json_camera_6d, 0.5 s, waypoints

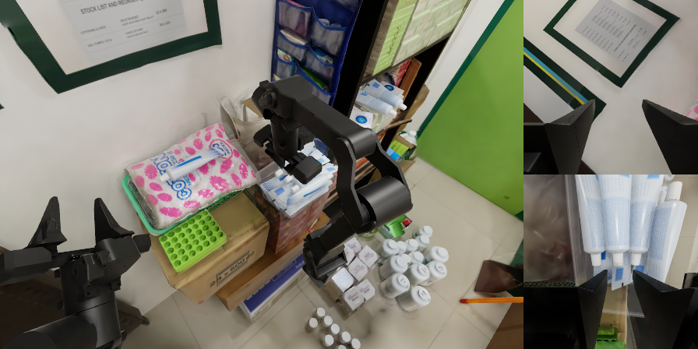R 66 -15 666, 12 54 83, 63 60 -48, 29. L -274 46 373, -31 -91 26, 42 11 90, 56. Camera 663, 0 -61 -79
{"right": {"position": [0.066, -0.015, 0.666], "rotation": [0.765, -0.583, 0.275, 0.634, 0.603, -0.484], "gripper": 0.029}, "left": {"position": [-0.274, 0.046, 0.373], "rotation": [0.852, -0.388, -0.350, 0.420, 0.110, 0.901], "gripper": 0.056}}

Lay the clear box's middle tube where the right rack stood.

{"right": {"position": [0.073, 0.011, 0.709], "rotation": [0.740, -0.608, 0.289, 0.662, 0.583, -0.470], "gripper": 0.030}, "left": {"position": [-0.274, 0.046, 0.373], "rotation": [0.853, -0.388, -0.350, 0.420, 0.111, 0.901], "gripper": 0.056}}
